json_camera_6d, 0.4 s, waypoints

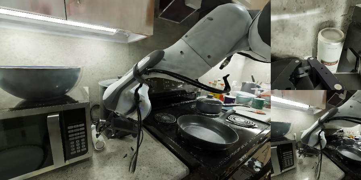R -164 236 569, -56 79 25, -75 -36 -56, 58. Camera 423, 3 -97 -22
{"arm": {"position": [-0.164, 0.236, 0.569], "rotation": [0.351, 0.499, -0.792, -0.748, -0.359, -0.558], "gripper": 0.058}}

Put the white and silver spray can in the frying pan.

{"arm": {"position": [-0.180, 0.255, 0.575], "rotation": [0.351, 0.497, -0.793, -0.750, -0.358, -0.556], "gripper": 0.058}}
